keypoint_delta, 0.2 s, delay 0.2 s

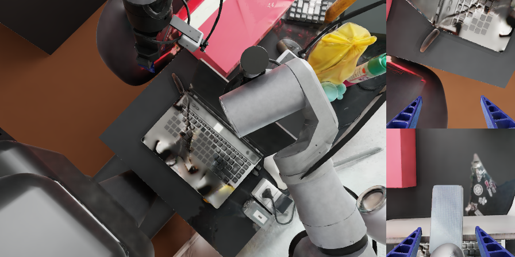R 164 607 119, 22 94 25, 74 0 -67, 62. L -78 627 224, 3 97 -24, -33 -22 -92, 70. Camera 873, 2 100 7, 100 -2 0

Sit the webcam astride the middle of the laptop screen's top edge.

R488429487497499505504500499 L500500500499499496502501504
